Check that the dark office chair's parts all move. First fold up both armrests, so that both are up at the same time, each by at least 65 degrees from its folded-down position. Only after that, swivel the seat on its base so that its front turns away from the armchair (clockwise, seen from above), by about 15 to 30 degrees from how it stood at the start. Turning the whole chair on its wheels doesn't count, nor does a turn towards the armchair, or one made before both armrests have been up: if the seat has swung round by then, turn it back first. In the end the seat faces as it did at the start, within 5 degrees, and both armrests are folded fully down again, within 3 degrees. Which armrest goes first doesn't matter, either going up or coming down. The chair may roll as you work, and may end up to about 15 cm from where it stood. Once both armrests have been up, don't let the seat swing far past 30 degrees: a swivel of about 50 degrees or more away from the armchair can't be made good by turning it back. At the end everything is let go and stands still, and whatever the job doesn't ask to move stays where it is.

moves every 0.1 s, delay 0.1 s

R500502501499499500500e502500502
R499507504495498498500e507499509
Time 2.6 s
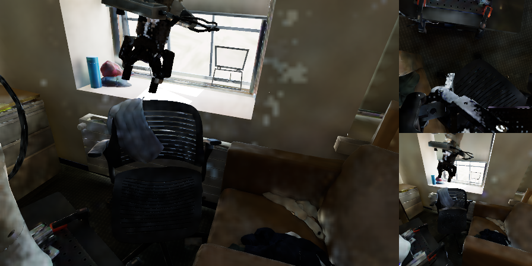C528 R465548387473595483417486554088e412462305

R497515509489495496500e515498520
R495524516483491492500e523498534
R493532525476487487500e529500551
R492538536472484482500e531503569
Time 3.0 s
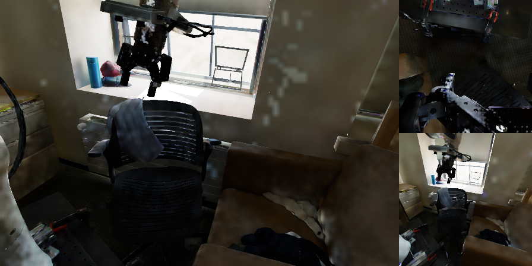C528 R463553388478593473414494550088e415462310

R489544546470481477500e527509586
R484549555470477471500e517518599
R477552563472474466500e504528607
R467555570475470462500e487539611
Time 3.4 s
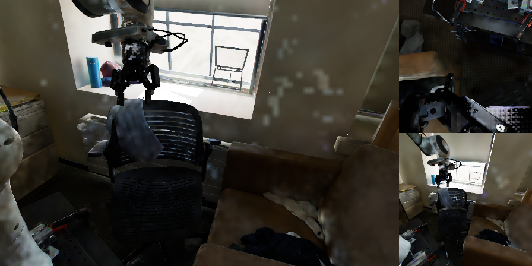C528 R458567399508584446408527528088e420464330

R455557576481467457500e466551609
R443560579487464455500e446562601
R430562579494461455500e430572588
R419564575501459457500e419579571
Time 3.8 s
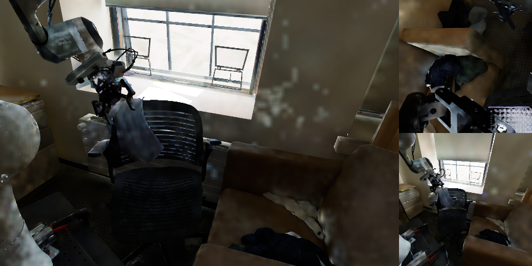C528 R442586419560559446425565488088e411477358

R408565567507457460500e412584552
R400564556511457465500e411586532
R396562544514458470500e415585515
R399557532515460475500e423580501
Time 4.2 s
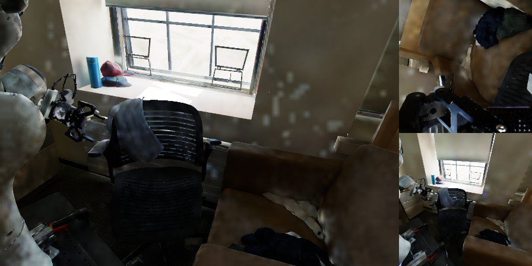C528 R413608436594530486467588466088e386499374

R408551521515464481500e434573492
R422543513514469486500e448562487
R439532509512476490500e463548487
R460519508509484494500e478533491
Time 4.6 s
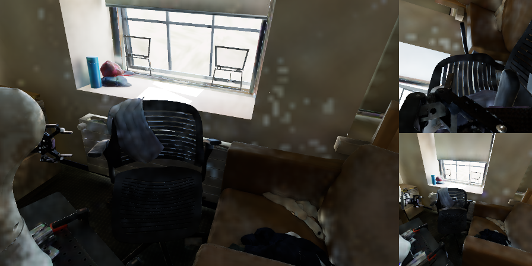C528 R384626440596511527498596471088e365519372

R479506508507492497500e490518497
R492498509505497499500
R499493509504499500500
R500493508
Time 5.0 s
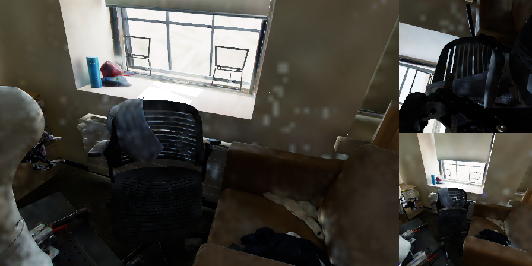C528 R377631440593506538504597475088e360527369

R501494506
R501496504
R500497501
hold
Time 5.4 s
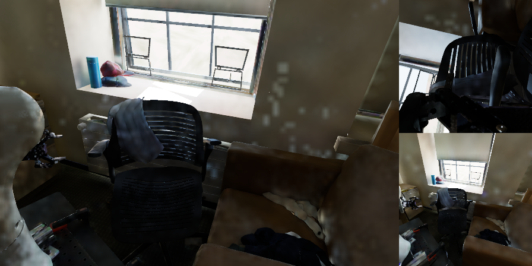C528 R377629442592505538504597478088e360527370

R498500498
R499500498
hold
hold
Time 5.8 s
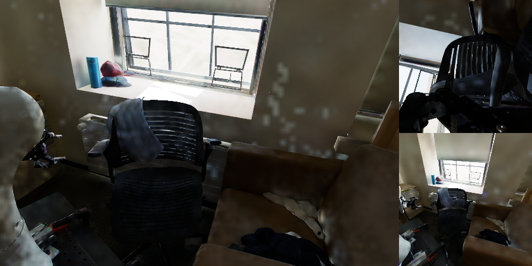C528 R377629442592505538504598478088e360527370

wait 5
R505506505499500500494
R511514511499501500494
R519524518499501500483
R524534525499501500488
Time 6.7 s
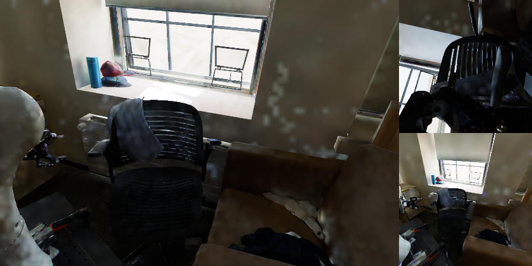C528 R378630443593505538504598478082e361527371

R526540529499501500488
R531539530499500499495
R533534530
R526526524
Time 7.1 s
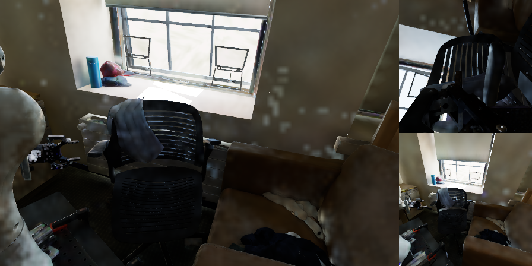C528 R387638449593505536503597478068e364533375

R528517522
R531512522
R525508518
R524507515
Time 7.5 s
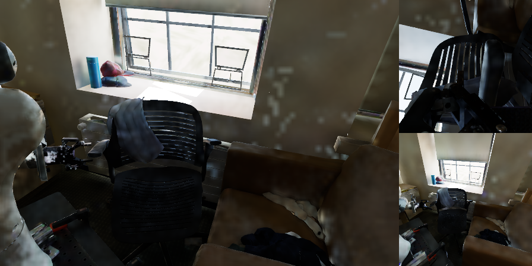C528 R397642455593504536504597478066e368537378

R521507512
R514507508499498500460
R508506505499498500460
R504506503499498500460
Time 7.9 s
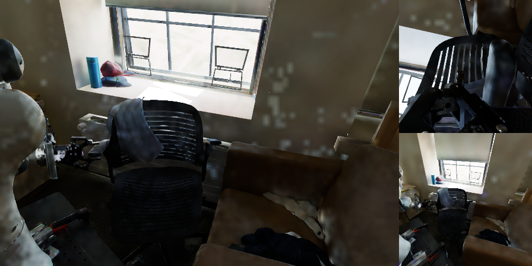C528 R403642458594505535503597478058e370537380

R501505502499498500460
R501505502499498499465
R501503503499498499474
R501502503499498499478
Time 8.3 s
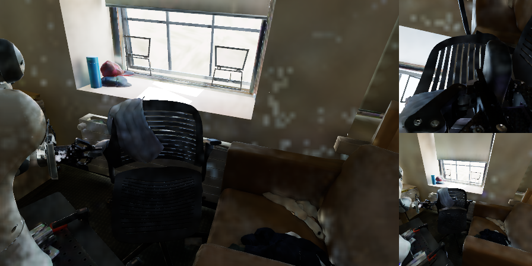C528 R403643458593505535503597477023e370537380

R501502503499498499478
R501502503499499499478
R501502502
R501502502
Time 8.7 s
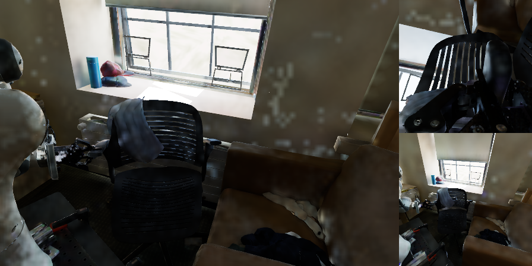C528 R403643458593505536504597477023e370537380

R501502502
R501502502
R500501500
R500501497498499500490
R498500492497498500490
R497499486497497500490
R496498482496496500490
R495498477496496500490
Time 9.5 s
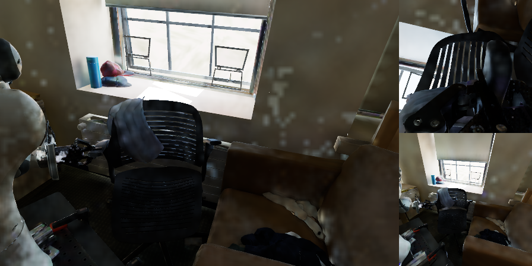C528 R403643458592504538505597477023e369536379

R493497472495497500490
R492496469495497500490
R491495468494497500490
R491493468494497500490
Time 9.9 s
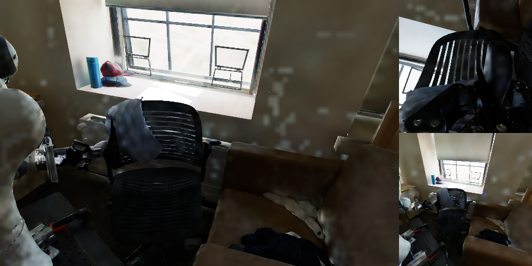C528 R403643455591504541507597476023e368534378

R490492469493497500490
R490491470492497500490
R489489471491497500490
R489487471491497499490
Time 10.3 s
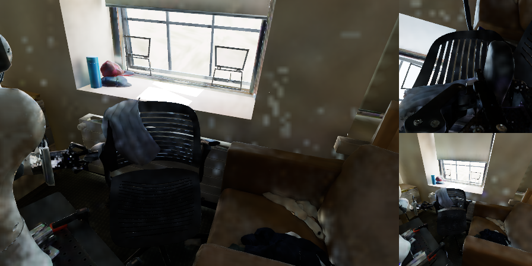C528 R402643450590505544508596473023e367531377

R489485472490497499490
R488482472489497498490
R488479474487497497490
R488476475485497497490
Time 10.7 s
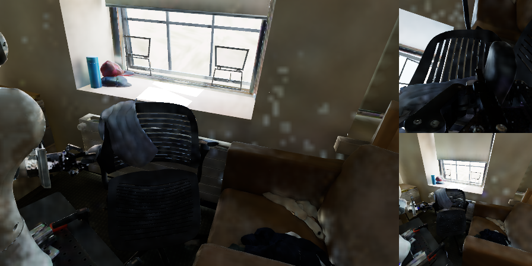C528 R401643446588507546509594468023e367527375

R487474477483497496490
R487473478482497496490
R486472479480496495490
R485471480478496495490
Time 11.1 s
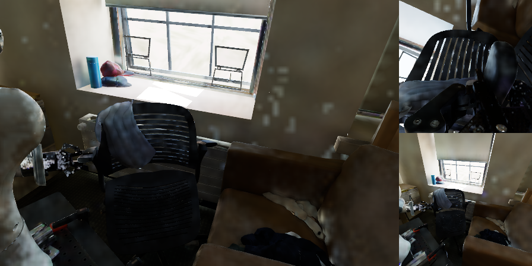C528 R400639442588509547513590459024e367521374

R485470481475496494490
R484470482473496494490
R484470484470496493490
R484470485468497492490
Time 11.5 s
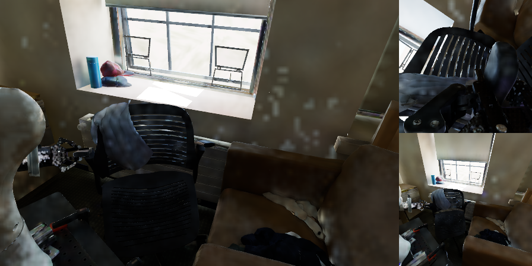C528 R398633441587513549519582445025e369513372

R484470489469497492490
R485471492470498493490
R486472499471499493490
R487474504472501493490
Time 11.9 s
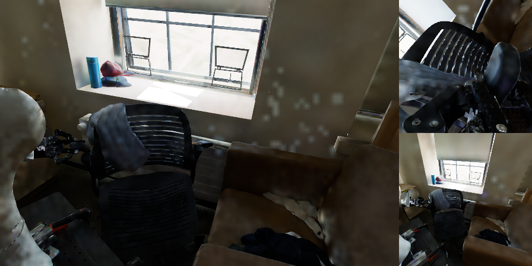C528 R395625442586517548527566430026e372506370

R487476509472502493490
R487478512472502493490
R487480515472503493490
R486483517473503493490
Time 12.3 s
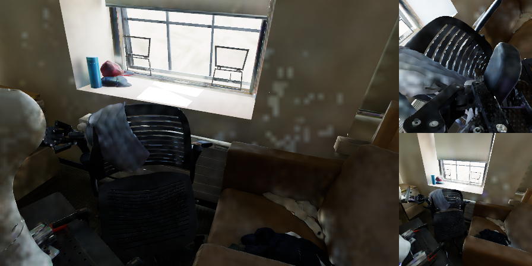C528 R393619447587521545531549418026e375502370

R486486520473503492490
R486489521473504492490
R486492523474504492490
R486496524474504492490
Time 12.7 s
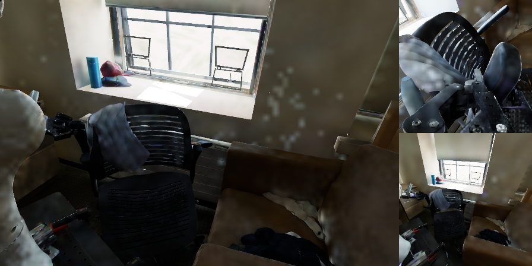C528 R391613455588524541533530411026e376502371

R486499525474504492490
R486502527475505492490
R486505528475505493490
R487507526476505494490
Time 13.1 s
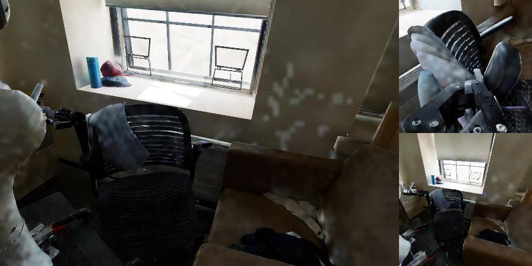C528 R388609464590524536535510407027e376506373

R489510519480505496490
R490513515482505497490
R491514513483505498490
R492515511484505498490
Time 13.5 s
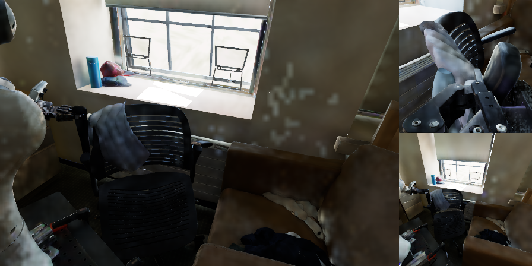C528 R386608472592523532534495406027e375513376

R493516506487505500490
R494516504488505500490
R494517504488505501490
R494517505488505501490
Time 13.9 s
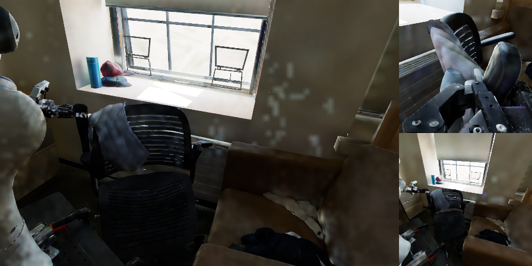C528 R385607475593522530533487406026e374518378

R495517504488505502490
R495518503489505502490
R495518502489505502490
R496518499492505503490
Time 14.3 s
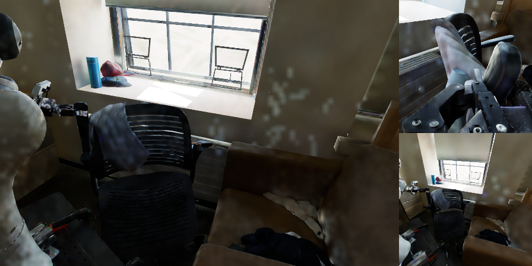C528 R385607478593521528532482407026e374522379

R496518497496504504490
R496518495500504506490
R496518495504504507490
R496518495504504507490
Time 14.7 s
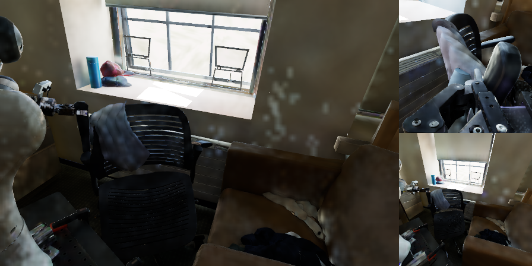C528 R384607479594521528532482407026e374523379

R496518495502503507490
R496518494500503506490
R496518494499503506490
R496518494499503506490
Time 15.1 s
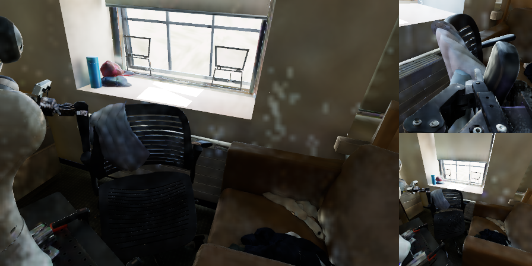C528 R384607479594521528531486406025e374523379

R496518494499503506490
R496518494498503506490
R496518494498502506490
R498509497499501503540
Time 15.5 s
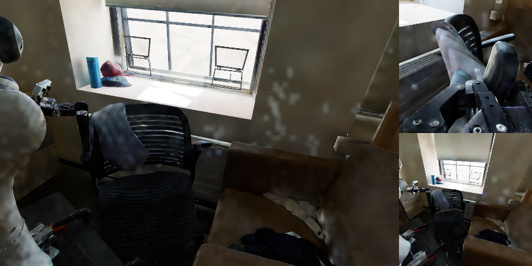C528 R384607479594521528531486406025e374523379

R499501499499500500540
R493500497501501501540
R487498495504502502534
R474495488509503505522
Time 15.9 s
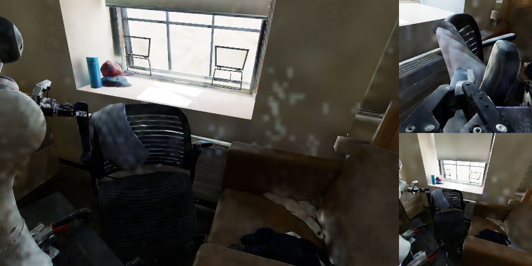C528 R384607479594521528531487406050e373523379

R462493482513505509510
R468494466516505511500
R478495451516505513500
R501496433516505513500
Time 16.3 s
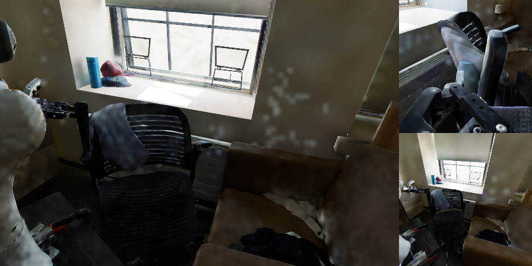C528 R375607476592523532533501405066e371521377

R520497421515503513500
R532497414514501513500
R538496409514500514500
R545496417514499513500
